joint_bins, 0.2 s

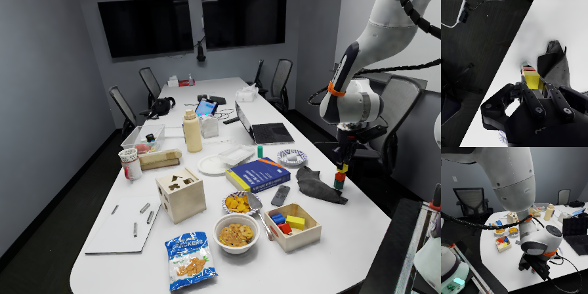R joints -38 26 -6 -135 11 161 -40, 348 -365 107, 0 0 -100, 26 97 0, 30. Camera 91 546 618, 66 -62 -42, -71 -70 -9

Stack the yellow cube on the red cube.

128 131 129 129 129 130 127 0
